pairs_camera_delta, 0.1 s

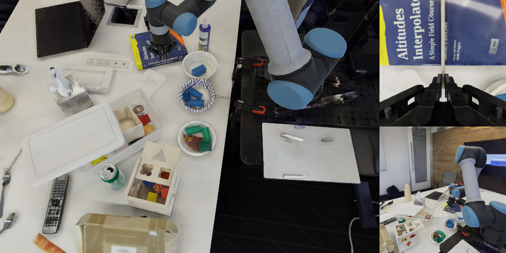R -116 -307 1148, 0 45 89, 96 -26 13, 5. Camera 964, 0 -45 -89

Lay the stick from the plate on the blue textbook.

position x=-1 y=+7 z=+10 rotation rx=+0.1 ry=-0.1 rz=+0.0 grip=-5
